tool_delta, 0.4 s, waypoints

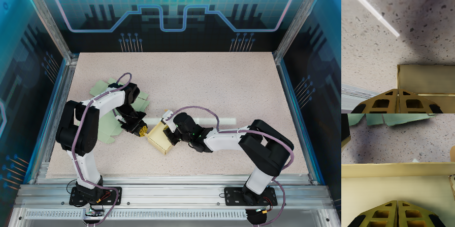R -18 893 439, -58 64 50, 65 0 76, 0. L -121 892 417, 39 87 -30, 61 0 80, 2. Camera 946, 0 86 50, 100 0 0

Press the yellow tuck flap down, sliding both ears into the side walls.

R497501500501497500500 L499500499501500500498
